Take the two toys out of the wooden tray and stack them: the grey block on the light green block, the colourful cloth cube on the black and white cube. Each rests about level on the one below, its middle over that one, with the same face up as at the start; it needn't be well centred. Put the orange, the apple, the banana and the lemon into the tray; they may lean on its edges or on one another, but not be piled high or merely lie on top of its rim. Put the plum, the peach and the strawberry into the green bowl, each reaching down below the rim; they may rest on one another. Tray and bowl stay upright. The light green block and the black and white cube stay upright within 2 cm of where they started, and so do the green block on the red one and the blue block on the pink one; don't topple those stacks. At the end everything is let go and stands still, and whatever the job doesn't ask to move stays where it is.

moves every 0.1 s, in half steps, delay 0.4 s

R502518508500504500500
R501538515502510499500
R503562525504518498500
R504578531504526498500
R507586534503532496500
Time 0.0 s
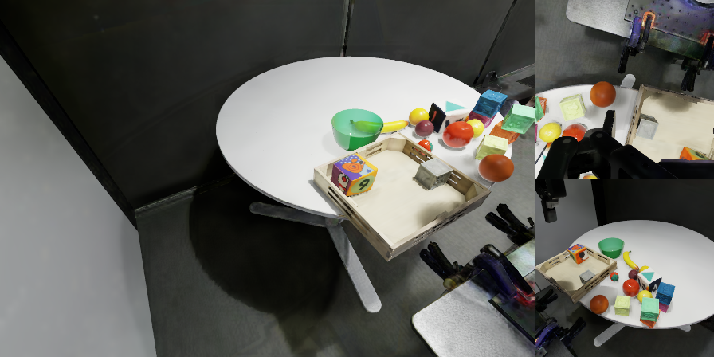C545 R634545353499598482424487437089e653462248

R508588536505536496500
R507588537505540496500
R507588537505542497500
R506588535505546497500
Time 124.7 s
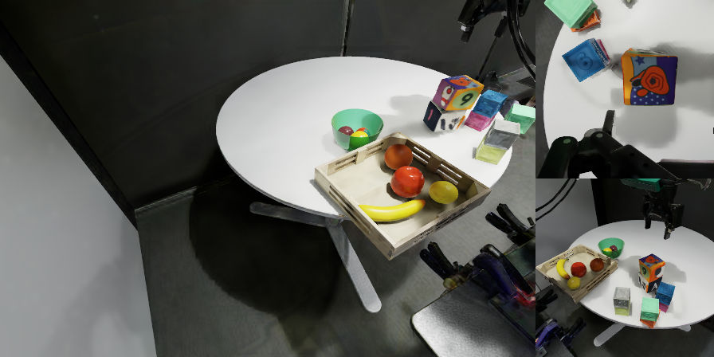C545 R632574434501600499401501489089e622472320

done
